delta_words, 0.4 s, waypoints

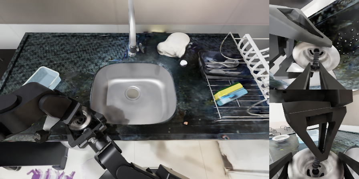R -191 483 139, -69 -13 71, 71 0 70, 88. L -190 471 149, 19 98 7, -87 14 47, 16. Camera 553, 1 89 46, 100 -1 0

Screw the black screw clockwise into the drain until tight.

R right 0 close 5 L down 11 tipaway 0 close 16
